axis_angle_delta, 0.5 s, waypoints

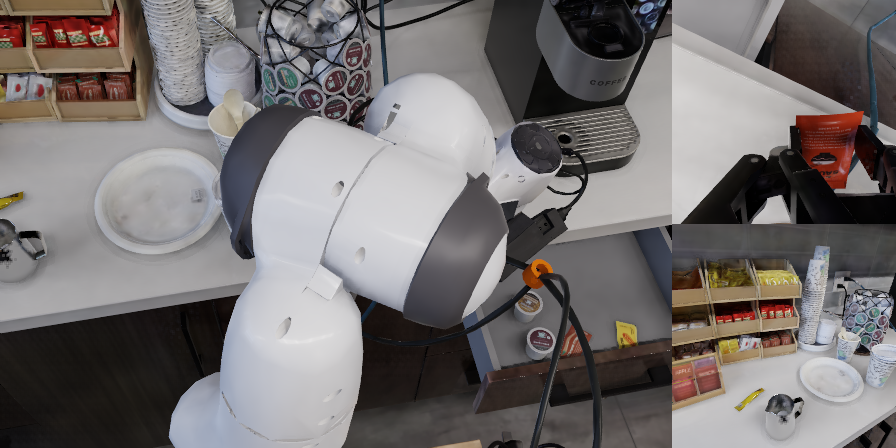R 405 -295 87, 26 14 -96, -51 86 -2, 44. Camera -212 -27 1107, 55 -8 -83, -14 -99 0

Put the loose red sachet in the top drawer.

position: -6.4 -18.2 -7.1; rotation: 0.07 0.01 1.00 19.9; gripper: 0.5
